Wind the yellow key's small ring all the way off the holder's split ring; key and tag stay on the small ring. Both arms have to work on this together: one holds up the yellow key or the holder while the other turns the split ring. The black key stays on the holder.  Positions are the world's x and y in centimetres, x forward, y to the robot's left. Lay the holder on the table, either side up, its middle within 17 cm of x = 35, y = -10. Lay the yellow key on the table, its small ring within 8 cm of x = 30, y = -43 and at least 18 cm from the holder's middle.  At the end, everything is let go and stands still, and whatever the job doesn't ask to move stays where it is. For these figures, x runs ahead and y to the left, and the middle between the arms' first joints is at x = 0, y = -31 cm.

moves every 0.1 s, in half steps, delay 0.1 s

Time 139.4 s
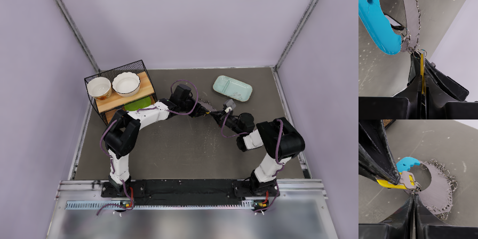C560 R536717381429506570571501571002 L531712379569563535545424547004

R498496502 L500488502
L500488504
L500488502
L500488504
L500488502
L500488502
L500490502
L500490502
L502492502
L502492500
L502492500
L502492500
L502492500
L502492500
L502492500
L502492500
L502492500
L502494500
L502494500
L500494500
L500496498
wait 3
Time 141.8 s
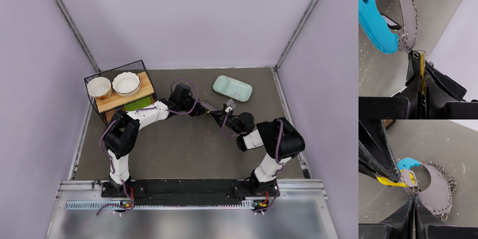C560 R536716382429505570571500571002 L531710380570562536544423546004

L500504498
L500504498
L500504498
L500504498
L500504498
L500504500
L498506502
L496508504
R500502498498500500514 L496510504
R502502498498500500508 L496508504
R500502498498500500506 L496510504
L496510504
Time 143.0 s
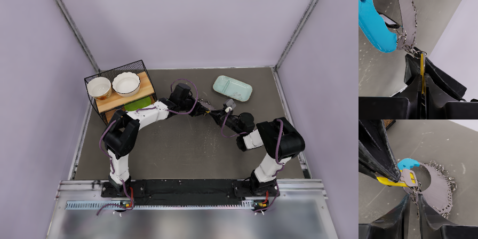C560 R536716382429505570571500571011 L531710380570561536544423545004

L496510504
L496510504
R502504498 L496510504
R500506500490500491500 L498508502
R500506500481500483500 L500508498
